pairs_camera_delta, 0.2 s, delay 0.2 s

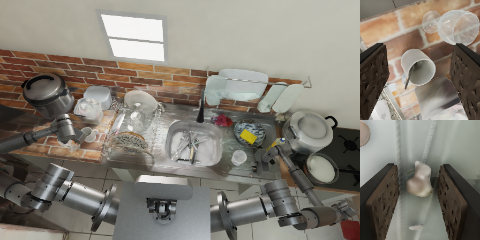R 500 323 1355, -2 52 85, 7 -85 52, 28. L -582 99 1103, -33 35 87, -85 -51 -12, 43. Camera 1328, 3 -51 -86

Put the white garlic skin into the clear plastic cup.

R: grip=-16 | L: position x=+0 y=+0 z=+0 grip=+1
